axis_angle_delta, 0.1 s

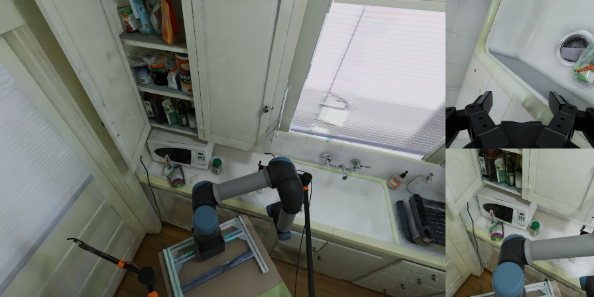R 123 -664 57, 58 -50 -64, -71 7 -70, 75. Camera -411 96 1433, 60 -27 -75, -41 -91 0

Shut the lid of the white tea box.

position: 0.1 0.6 1.8; rotation: -0.96 0.14 0.26 2.4
